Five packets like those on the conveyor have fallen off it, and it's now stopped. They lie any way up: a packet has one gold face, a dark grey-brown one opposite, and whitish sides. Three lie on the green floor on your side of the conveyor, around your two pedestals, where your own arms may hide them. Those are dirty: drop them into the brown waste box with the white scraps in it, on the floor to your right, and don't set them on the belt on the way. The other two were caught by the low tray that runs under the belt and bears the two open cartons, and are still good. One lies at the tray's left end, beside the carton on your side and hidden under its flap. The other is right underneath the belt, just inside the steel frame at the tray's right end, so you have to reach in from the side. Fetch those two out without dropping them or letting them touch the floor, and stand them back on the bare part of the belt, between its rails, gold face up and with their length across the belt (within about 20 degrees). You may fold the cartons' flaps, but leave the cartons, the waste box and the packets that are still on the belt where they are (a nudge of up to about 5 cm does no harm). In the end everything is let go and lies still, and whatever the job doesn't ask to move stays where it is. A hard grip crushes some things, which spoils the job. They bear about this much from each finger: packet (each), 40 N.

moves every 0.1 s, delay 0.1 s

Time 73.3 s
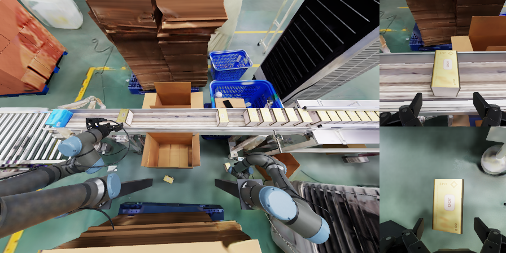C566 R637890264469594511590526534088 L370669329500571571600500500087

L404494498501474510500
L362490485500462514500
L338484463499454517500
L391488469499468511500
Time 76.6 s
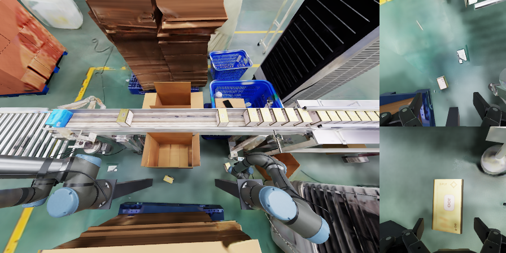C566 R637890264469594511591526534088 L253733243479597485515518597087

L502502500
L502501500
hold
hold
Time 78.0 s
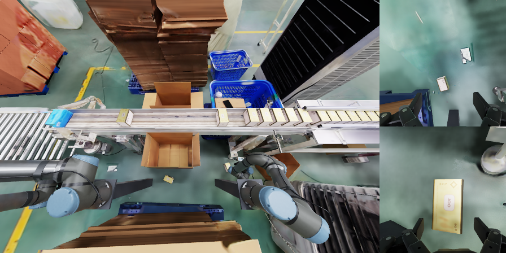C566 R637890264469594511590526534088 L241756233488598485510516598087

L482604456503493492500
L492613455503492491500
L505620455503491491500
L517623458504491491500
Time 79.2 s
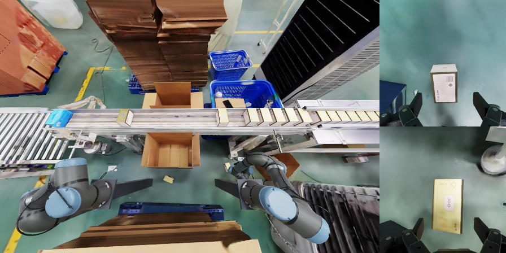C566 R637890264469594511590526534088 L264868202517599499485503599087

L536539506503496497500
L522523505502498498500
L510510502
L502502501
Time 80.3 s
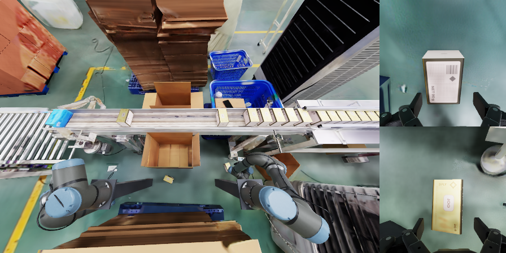C566 R637891265469594511591526534088 L279886204520598505480500598087

R495515501 L505515497
R495514501 L504514498
R496512500500499500500 L504513498
R496511500 L503512498500501500500
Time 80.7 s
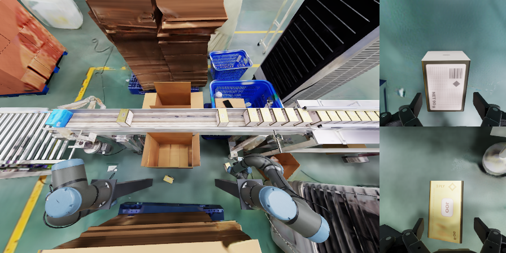C566 R636895266469594511591526534088 L280890204520598505480500598087

R497509500 L502509498
R497508500 L502508500
R497507500 L502508500
R496508499 L503508500
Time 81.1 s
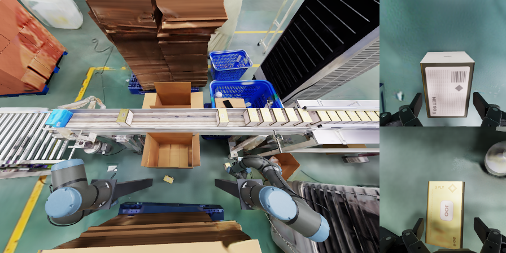C566 R635899267469594511590525535088 L280894203520598504481500598087

R496507499 L502507500
R496507499 L502507500
R496506499 L502506500
R497506499 L502506500
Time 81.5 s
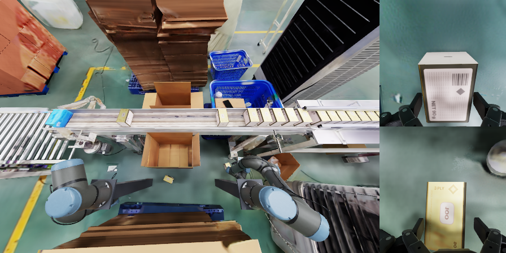C566 R635901267469594511590525535088 L281897203520598504481500598087

R497505499 L502505500
R497504499 L501505500
R497504498 L502504500
R497504498 L502504500
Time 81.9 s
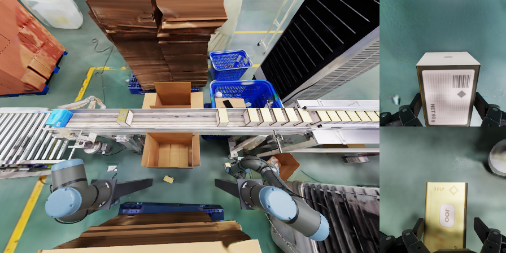C566 R634903267469594511590525535088 L281898203520598504481500598087

R498504499 L502504500
R497503499 L501503500
R498503499 L501503500
R497503498 L501503500
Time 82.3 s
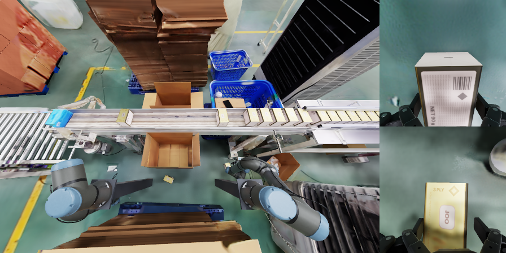C566 R634904267469594511590525535088 L281900203520598504481500598087

R498503498 L502504500
R497503498 L502503500
R498503499 L502503500
R497503499 L501503500
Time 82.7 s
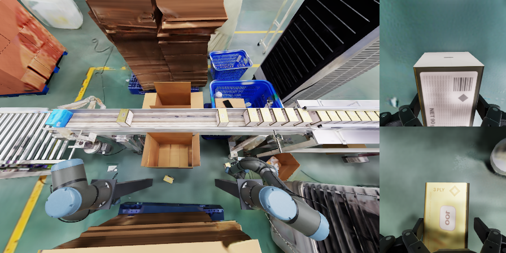C566 R633904267469594511590525535088 L282901203520598504481500598087

R498503499 L501503500
R497503498 L501503500
R498503498 L501502500
R498502498 L501502500
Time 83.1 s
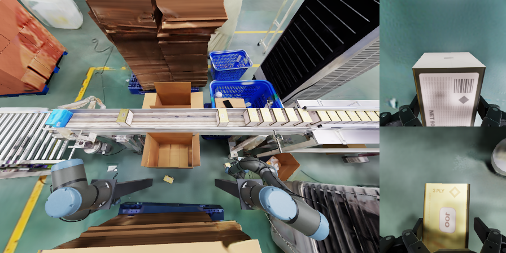C566 R633905268469594511590525535088 L282901203520598504481500598087

R499501498
R498500498
R498500498
hold
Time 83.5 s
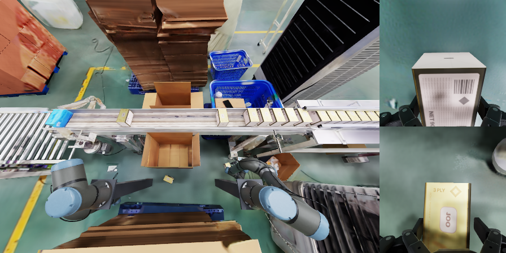C566 R633906267469594511590525535088 L282902203520598504481500598087

hold
hold
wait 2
R500500500500500500460 L500500500500500500460
R500500500500500500460 L500500500500500500460
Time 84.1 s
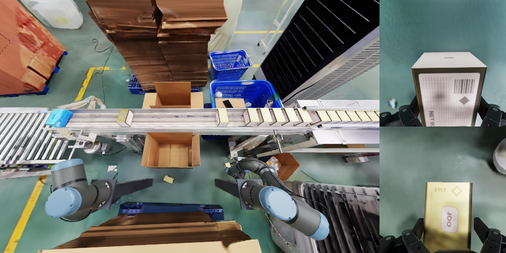C566 R633906267469594511590526535088 L282902203520598504481500598087

R500500500500500500460 L500500500500500500460
R500500500500500500460 L500497500500500500460
R501499500500500500460 L497498498500500501460
R502500502500500500460 L499497499500500500460
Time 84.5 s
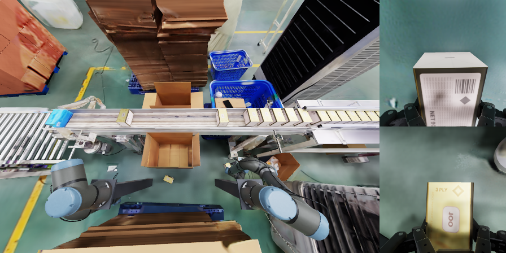C566 R632905267469594511590526535068 L282902203521598504481500598078

R501499499500500500460 L496498498
R501499502 L496499498
R501499502 L495498498
L495499498
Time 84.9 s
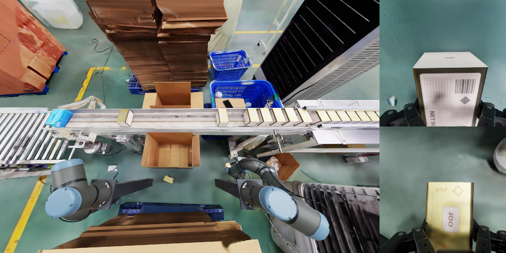C566 R632905267469594511590526535068 L283901204521598505480500598078

R501500502 L497499499
R501500502 L498500499
hold
hold
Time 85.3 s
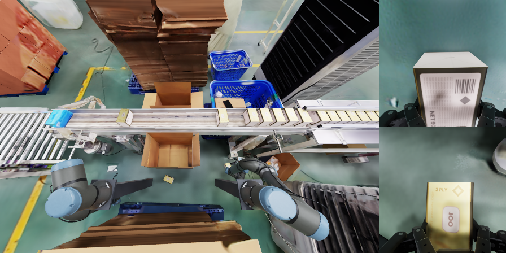C566 R633905267469594511590525535068 L282901203521598504480500598078

hold
L499497500
L495491499501502499490
L489481498502505498490
L482469498503508496490
L479457500503510494490
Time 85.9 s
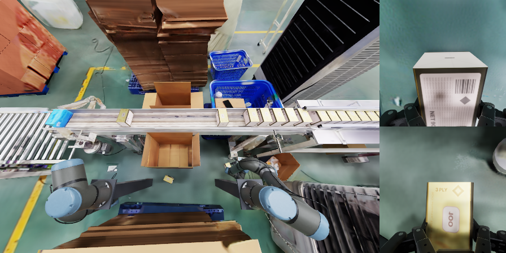C566 R633905267469594511590525535068 L281898203522597505483499598078

L477445502504512493490
L477433505505513492490
L479421509506515492490
L483409513507516491490
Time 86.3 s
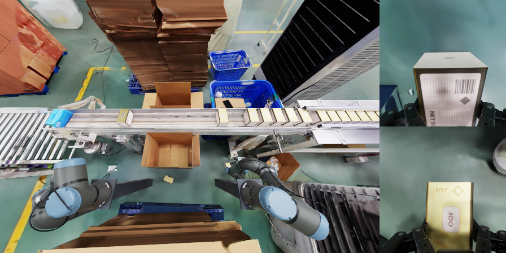C566 R633905267469594511590525535068 L273880204531595506496494600078

L491399518507518490490
L499391523507518489490
L509385528507518489490
L520381531508518489490
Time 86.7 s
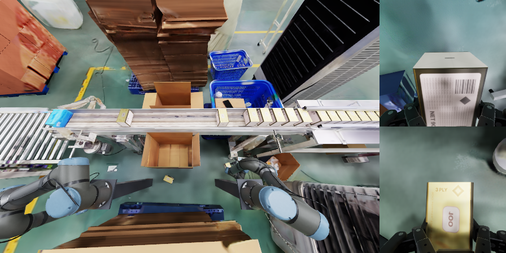C566 R633905267469594511590525535068 L269840211545589506519483597078

L532379532508518489490
L542381533508518488490
L551385532507517489490
L558392530507517489490
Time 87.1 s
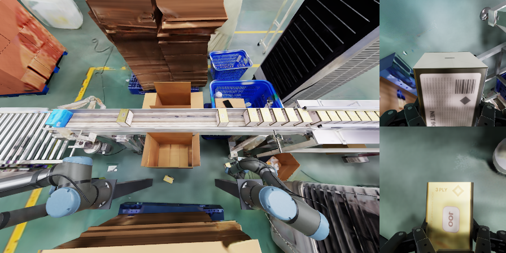C566 R633905267469594511590525535068 L279801221557582504534472589078

L564401527507515490490
L564412523506514490490
L563424520505512491490
L557436515504511492490
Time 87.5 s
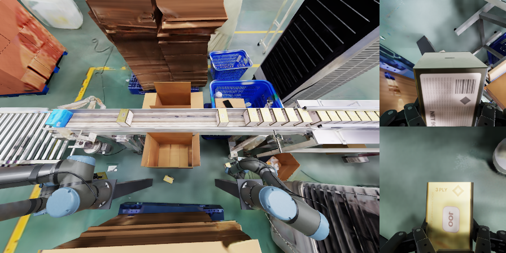C566 R633905267469594511590525535068 L301764232568573499546459578078

L550450511504508494490
L538463507503506496490
L524478504502503497490
L510491502
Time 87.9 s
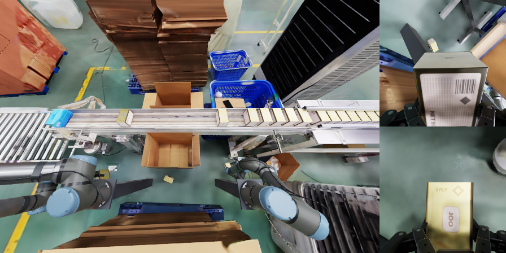C566 R633905267469594511590525535068 L321743237574567494551451570078

L502498501
hold
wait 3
L501496504501502501490
L506483514502505502490
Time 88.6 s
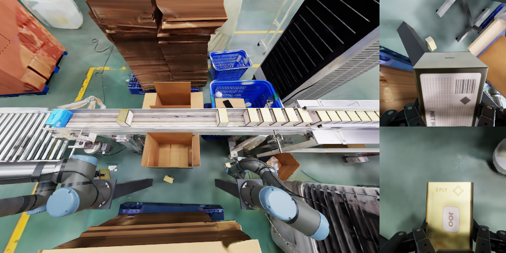C566 R633905267469594511590525535068 L322742237574567494551450570078

L515467529504509503490
L528453541505512504490
L542447547507514504490
L555446545508516504490
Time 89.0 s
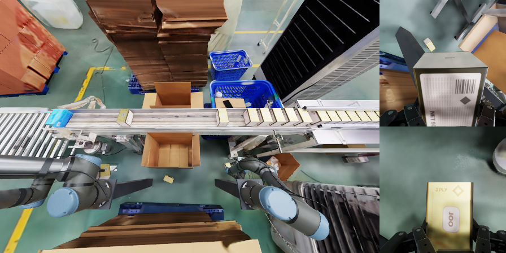C566 R633905267469594511590525535068 L329730248570570489561449561078

L563452537509516503490
L564461526509515503490
L555472516507512502490
L537483508505508501490
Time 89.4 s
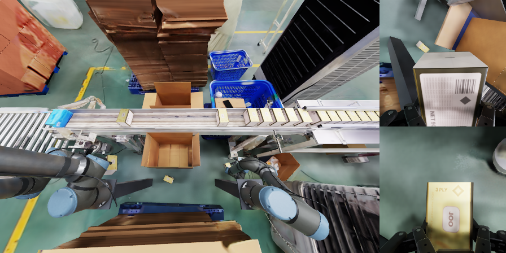C566 R633905267469594511590525535068 L348714260565574484572446544078

L517493503502503500490
L505498500
hold
hold
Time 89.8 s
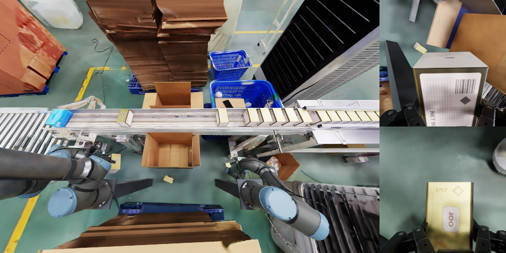C566 R633905267469594511590525535068 L357710262563575483575445537078

hold
L501499502500501501490
L499497510503504506490
L498493521507508512490
L498487534512512518490
L505478544516515521490
L516469552521518522490
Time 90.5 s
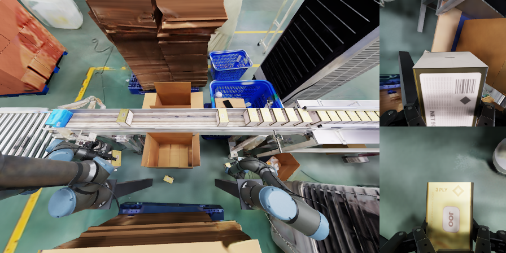C566 R633905267469594511590525535068 L356707270549586485586455523078

L528459555526520520490
L542451553529521517490
L553445545529520513490
L559444533528519509490
